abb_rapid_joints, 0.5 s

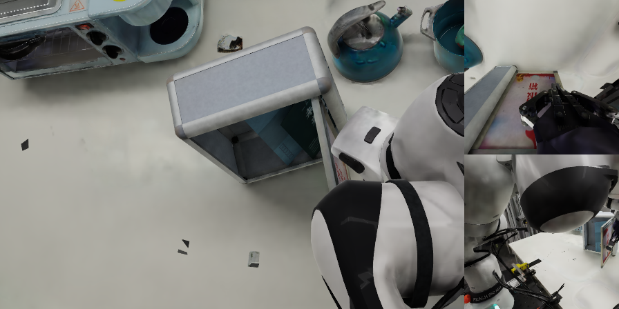R joints -72 62 70 -103 -43 113 -96, 591 -91 142, -11 32 -94, -95 -31 0, 6. Camera 457 -171 894, 25 36 -90, 14 -93 -33
MoveAbsJ [-72.1,61.9,70.5,-102.7,-43.5,112.9,-95.6], vmax, fine, tool0;
g_MoveTo 5.6;

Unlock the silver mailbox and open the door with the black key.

MoveAbsJ [-59.4,66.8,66.9,-80.3,-44.8,96.7,-121.5], vmax, fine, tool0;
g_MoveTo 0.0;
